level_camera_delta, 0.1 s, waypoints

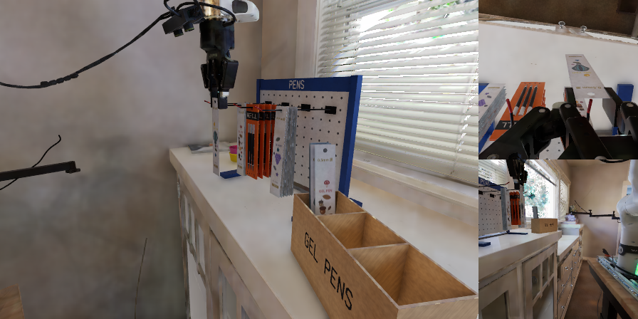R -47 38 610, 0 100 -1, -51 1 86, 33. Camera 272, 0 27 96, 100 0 0

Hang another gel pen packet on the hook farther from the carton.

R507500505500502500486
